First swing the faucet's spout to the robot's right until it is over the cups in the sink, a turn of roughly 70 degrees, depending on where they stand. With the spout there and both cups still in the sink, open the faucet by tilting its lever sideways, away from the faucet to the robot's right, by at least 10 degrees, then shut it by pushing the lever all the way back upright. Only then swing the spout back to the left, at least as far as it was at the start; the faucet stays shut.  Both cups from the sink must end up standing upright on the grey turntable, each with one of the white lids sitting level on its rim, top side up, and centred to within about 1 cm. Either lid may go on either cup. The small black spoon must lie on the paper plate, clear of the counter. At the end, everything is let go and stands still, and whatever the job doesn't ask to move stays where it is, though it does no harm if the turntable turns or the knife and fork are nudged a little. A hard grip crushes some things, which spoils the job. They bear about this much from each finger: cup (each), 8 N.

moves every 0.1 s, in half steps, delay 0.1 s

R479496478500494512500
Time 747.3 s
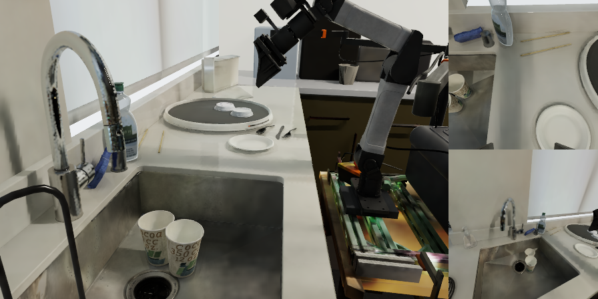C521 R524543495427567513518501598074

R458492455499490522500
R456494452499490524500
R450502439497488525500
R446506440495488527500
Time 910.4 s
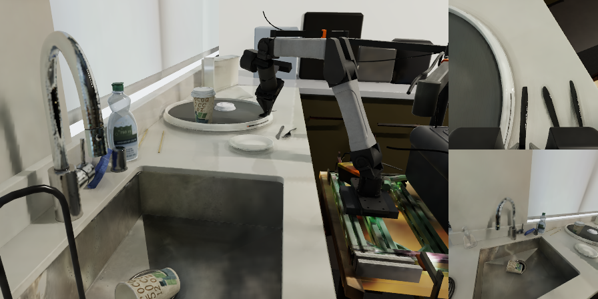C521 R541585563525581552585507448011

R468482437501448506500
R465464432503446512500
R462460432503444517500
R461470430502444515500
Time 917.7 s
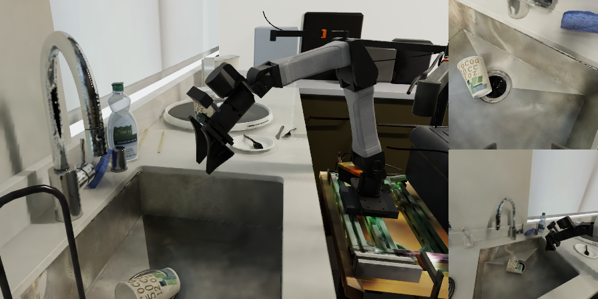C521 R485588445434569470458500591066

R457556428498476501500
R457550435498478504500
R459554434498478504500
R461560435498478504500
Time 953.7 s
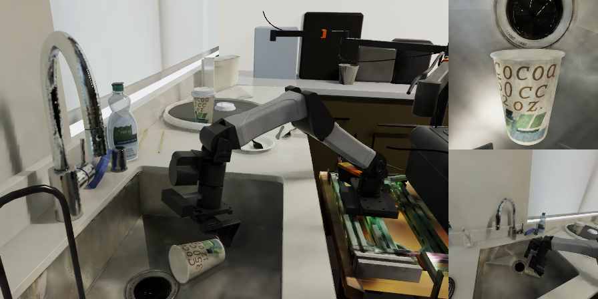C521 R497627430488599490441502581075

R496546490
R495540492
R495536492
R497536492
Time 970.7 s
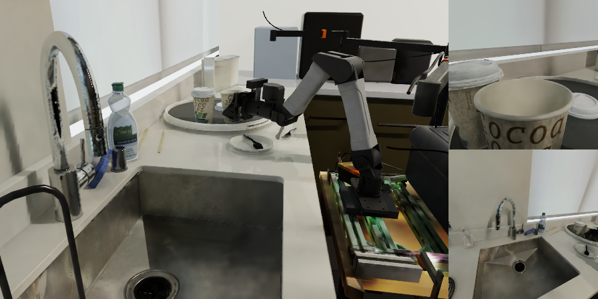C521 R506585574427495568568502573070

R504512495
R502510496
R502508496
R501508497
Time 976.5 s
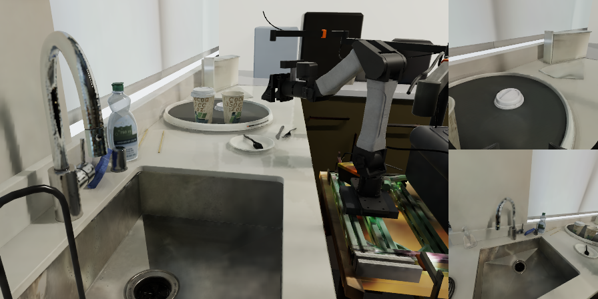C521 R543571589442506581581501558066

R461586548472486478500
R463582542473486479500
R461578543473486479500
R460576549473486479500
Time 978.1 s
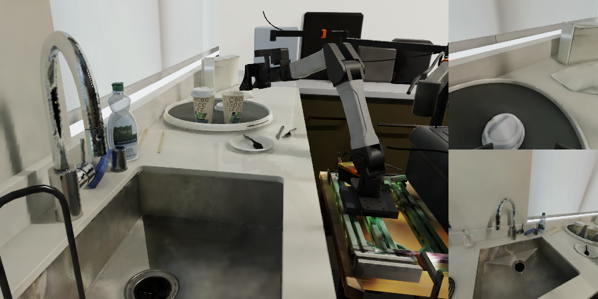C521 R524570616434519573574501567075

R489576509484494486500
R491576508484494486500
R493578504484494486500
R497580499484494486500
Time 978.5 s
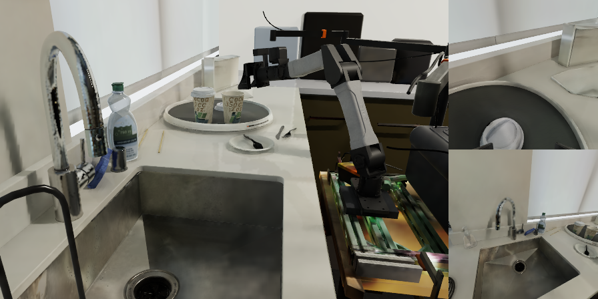C521 R523569618434519573574500567075

R498582497483494487500
R498580497484494489500
R498580497484494489500
R498580497484494489500
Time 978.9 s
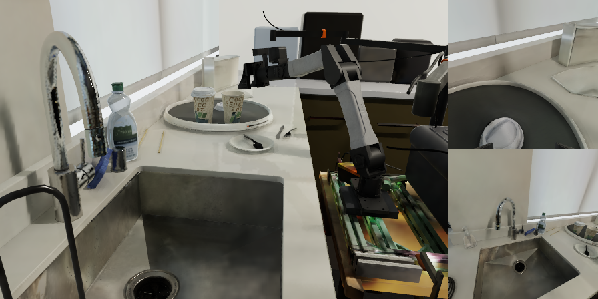C521 R523570617434520572574500568075

R498572497485494488500
R501552497489496490500
R503520498495498496500
R503494501
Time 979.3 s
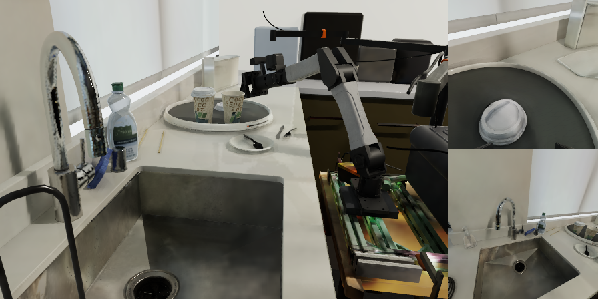C521 R523581617433529569572502569075

R502482503
R502482503
R502484503
R499484503
R499484503
R499484503
R501484502
R499484503
R499486503
R499486503
R499486503
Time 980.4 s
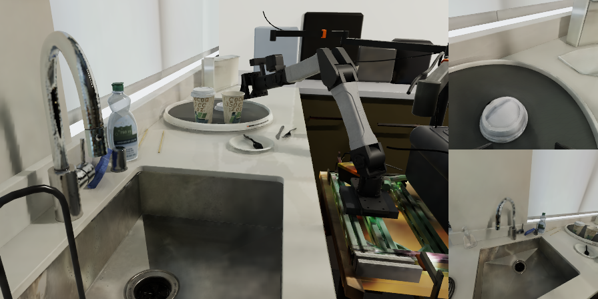C521 R523581616433530568572502570075

R501488502
R501490502
R500492500
R500494500
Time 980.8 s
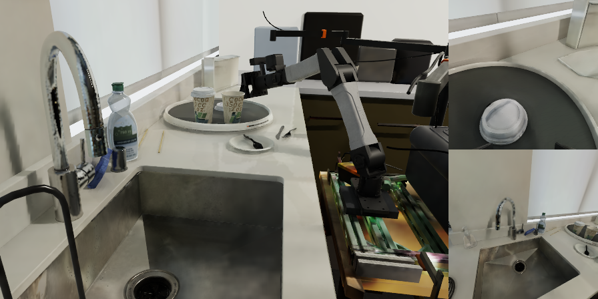C521 R522580617433529568572502570075

R502494499
R502496499
R488494507505504504500
R475492513509506506500
R468498520510508508500
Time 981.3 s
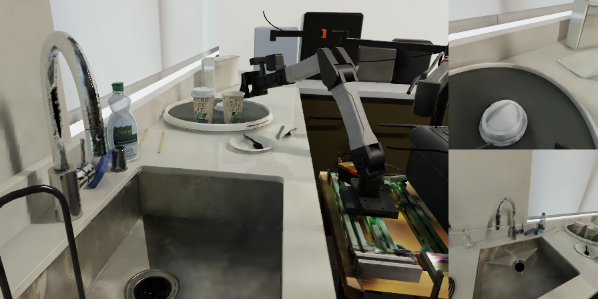C521 R522579617433526569572501570075

R456510520508508509500
R452530521504508507500
R453556522500508504500
R457578525496508500500
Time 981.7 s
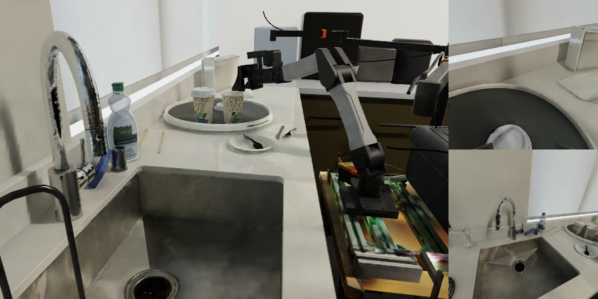C521 R515571619432514571572499569075

R459584525494510501500
R461578524494510501500
R465570520494508501500
R468562517496508500500
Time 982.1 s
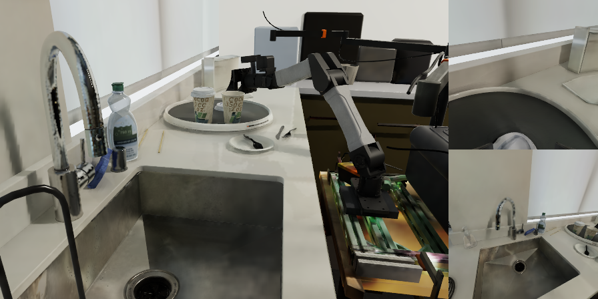C521 R510575621432513573573499568075

R478558514494506499500
R482562513494506499500
R482568513492506498500
R480572513492506498500
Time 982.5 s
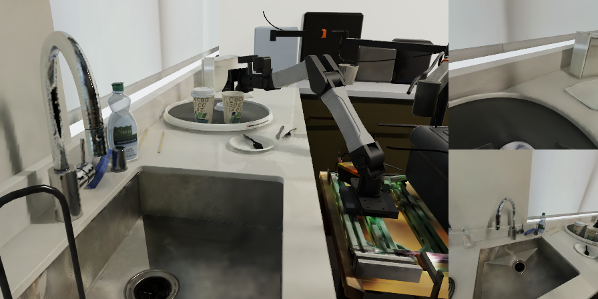C521 R507574623433509573574499568075

R476578510491506496500
R475578509491506496500
R479574508491504496500
R486570508491504496500
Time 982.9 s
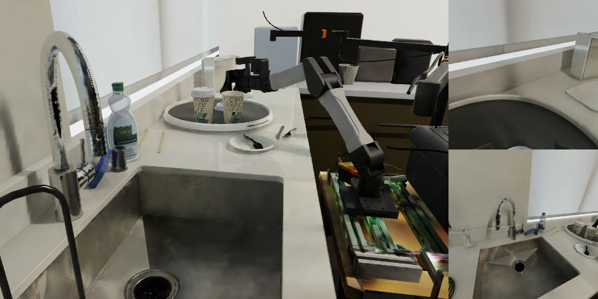C521 R504575623433508574574499567075

R494568509490506495500
R495566508490506495500
R495568508488506496500
R494570506488504496500
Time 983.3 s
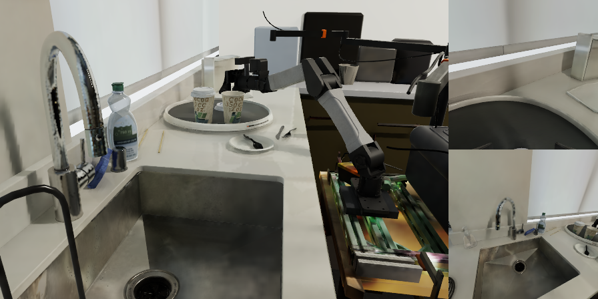C521 R504575624433508574574499567075

R496566505490504495500
R496550500491502496500
R499524498
R501502497
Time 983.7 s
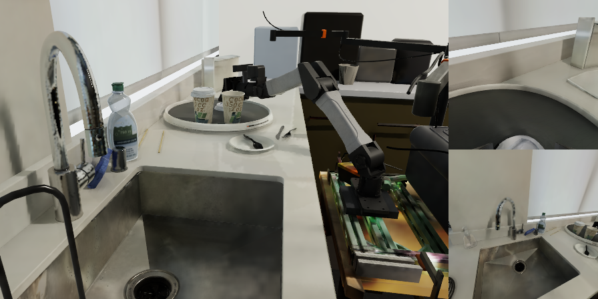C521 R503584625435512575575501566075

R502496499
R503496498
R503496498
R502496499
R502498499
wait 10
R497500499
R492504503
R489504505
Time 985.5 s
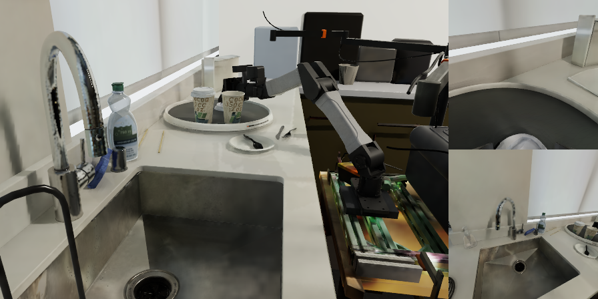C521 R503584624435513575575501566075

R483502506
R483502506
R484506505
R486522504
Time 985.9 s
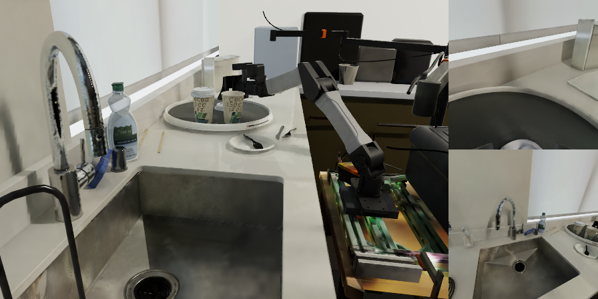C521 R502581625435511575575501566075

R488526503
R489526505
R489526505
R490526504
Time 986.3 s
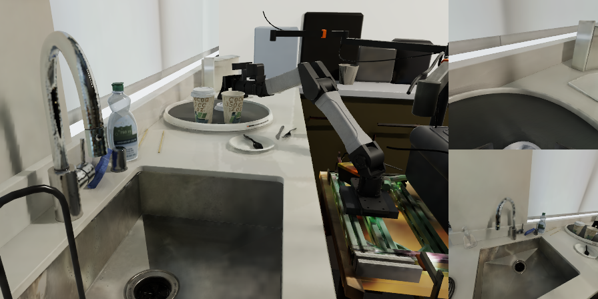C521 R502582625434511575575501566075

R494520501
R498510501
hold
R502490503
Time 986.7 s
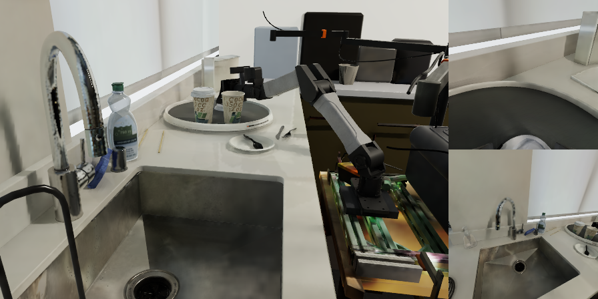C521 R501586625434514574575501566075

R501490502
R501492502
R501494502
R501494502
R501494502
R501496502
R501496502
hold
R500496500
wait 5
R501504502503498501500
R499510503
R501520502
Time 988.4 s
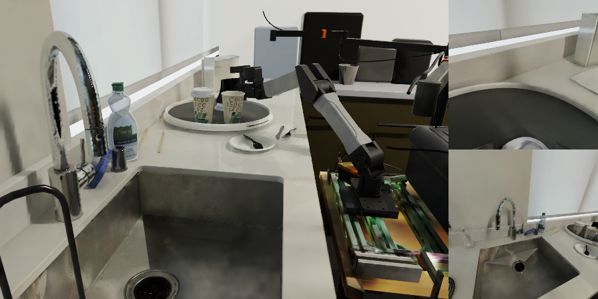C521 R501585625435513575575501566075

R500528500
R500536500
R501548497
R501558494
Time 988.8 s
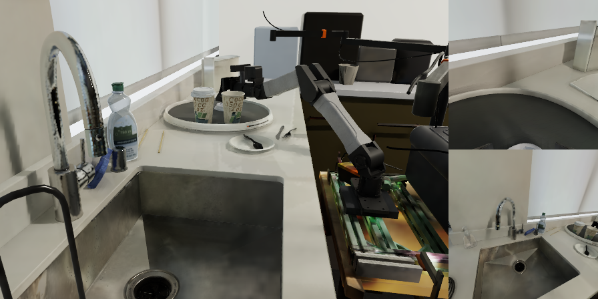C521 R500583626434509575575501566075

R501568494494498494500
R502570496494498494500
R502562496494498494500
R504552495495498496500
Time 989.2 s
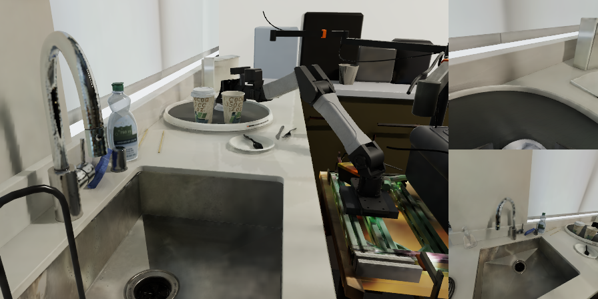C521 R500586626434510575575501566075

R504546495495498496500
R504540495
R501540494495498496500
R501540494495498496500
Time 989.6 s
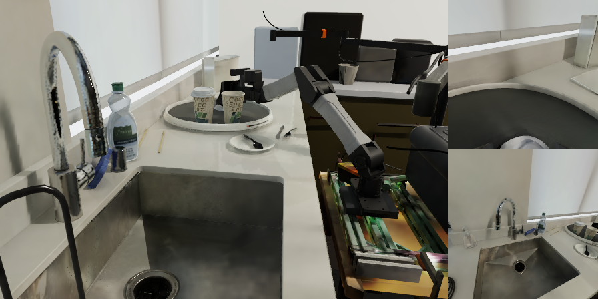C521 R500587626434510575575501566075

R501538494
R502532496
R501532494495498496500
R500532496494498494500
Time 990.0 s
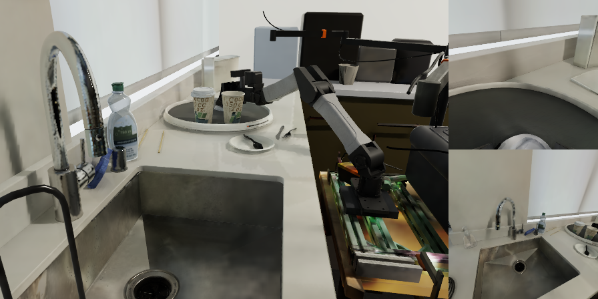C521 R500588626434509575575501566075

R500530496494500494500
R502530496492500495500
R503530498492500495500
R503530498494500494495
R502528496494500494495
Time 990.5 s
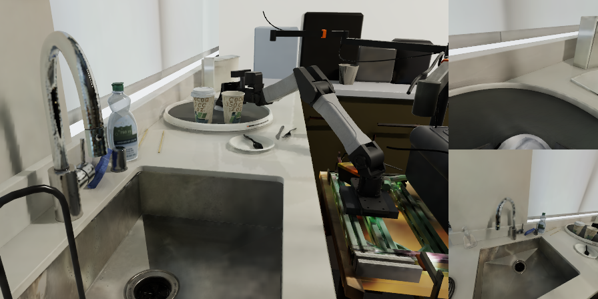C521 R500588626434508575575501566072

R502528496494500494495
R503528498494500494495
R503526498494500494495
R502526496494500494508
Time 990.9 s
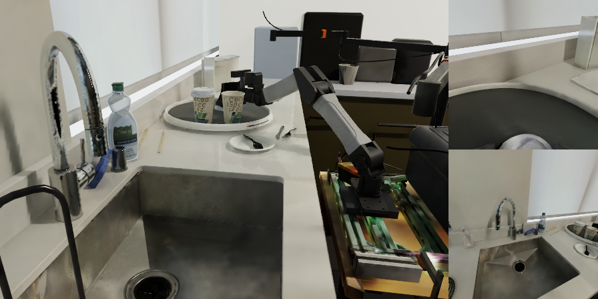C521 R500588626434508575575501566071

R502526496494500494500
R503526498494500494500
R503526498494500494500
R502526496494500494500
R502526496494500494500
R503526498494500494500
R503526498494500494500
R503526498494500494514
R502526496494500494500
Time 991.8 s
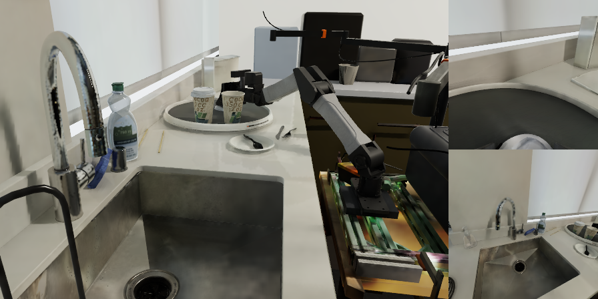C521 R500588626434508575575501566071

R502526496494500494500
R502526496494500494500
R503526498494500494500
R503526498494500494500
R502514496494500494500
R502500496494500494500
R502490496494500494500
R503478498494500494500
R503466498494500494500
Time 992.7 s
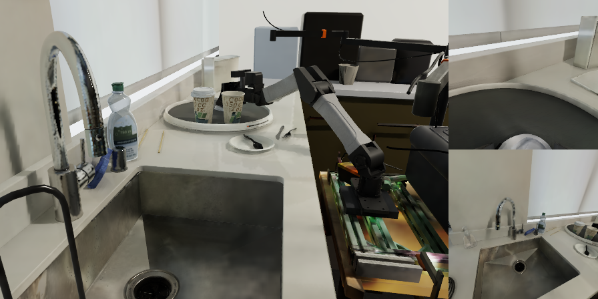C521 R500588626434509575575501566073

R503454498495500496500
R502456496
R502456496
R501456497
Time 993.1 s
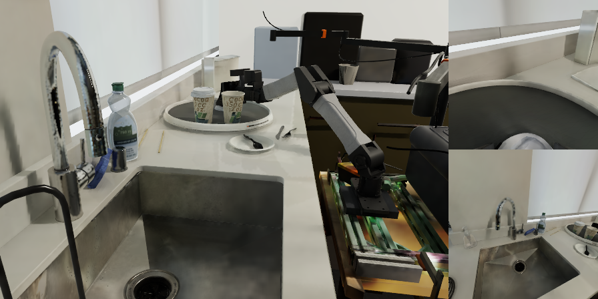C521 R501588626434512574575501566073

R501454497
R501454497
R501454497
R502456499
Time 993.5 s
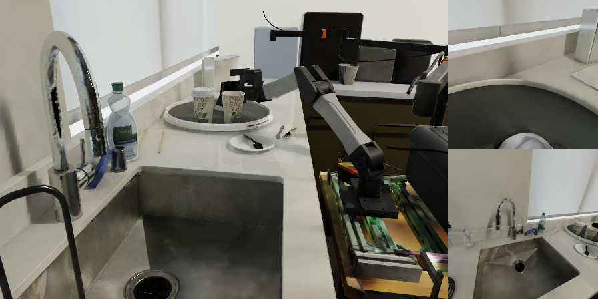C521 R501588625435514574575502566073

R502456499
R502458499507500503500
R499458498507500503500
R500458500508500505500
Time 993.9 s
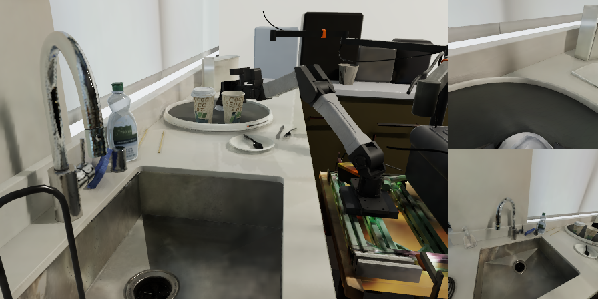C521 R501588625435517574575502566073

R499458503509500504500
R499460506510500505500
R498460504510500505500
R498460504509500506500
